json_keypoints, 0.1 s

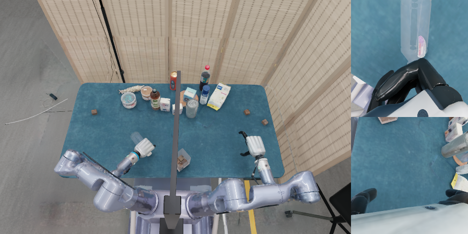R 327 -359 215, 31 53 -79, 90 11 43, 102, tips -16 72 136, -21 161 137, -27 79 86, -39 82 70, -56 79 65. L 311 171 73, 4 1 -100, 68 -74 2, 61, tips 11 89 123, 28 140 140, 30 80 88, 41 82 68, 57 79 64. Camera -136 0 1289, 50 0 -87, 4 -100 2
{"right": {"points": [289.3, -422.7, 309.9, 272.1, -365.8, 189.1, 381.3, -352.0, 241.7], "thumb": [-15.5, 71.8, 135.6], "index": [-21.0, 160.6, 136.7], "middle": [-26.9, 78.9, 86.5], "ring": [-39.3, 82.3, 70.4], "little": [-55.9, 78.6, 64.6]}, "left": {"points": [306.1, 169.9, 192.8, 338.2, 141.3, 73.8, 283.6, 200.6, 72.1], "thumb": [11.3, 89.0, 123.1], "index": [27.7, 140.1, 140.1], "middle": [30.3, 79.8, 87.8], "ring": [40.7, 82.4, 68.1], "little": [57.5, 78.8, 64.2]}}

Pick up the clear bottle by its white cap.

{"left": {"points": [307.4, 164.5, 188.9, 338.3, 137.7, 69.5, 286.1, 195.9, 68.5], "index": [27.7, 140.2, 140.1]}}
